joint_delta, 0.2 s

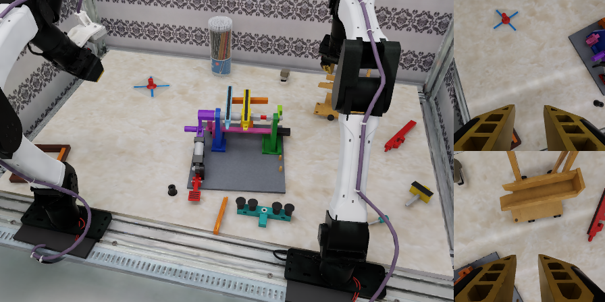R joints 7 124 129 -77 6 21, 479 -263 187, 31 -8 -95, -28 -96 -1, 21. L joints 14 65 72 -70 16 28, 255 311 243, 48 -17 -86, -34 -94 -1, 29. Camera -433 -181 755, 69 17 -70, 23 -97 -1

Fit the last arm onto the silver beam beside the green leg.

R449510472530488472499 L514504520456467476499
